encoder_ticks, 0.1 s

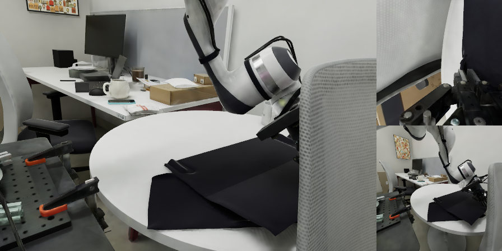R joints -5 56 -21 -87 -47 144 26, 643 -376 67, -3 -70 -72, 3 72 -70, 9. Camera 81 -541 345, 60 73 -33, 79 -61 6
1992,2681,1811,1053,1508,3683,2344,9

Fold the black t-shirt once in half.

1993,2677,1809,1049,1508,3681,2342,0
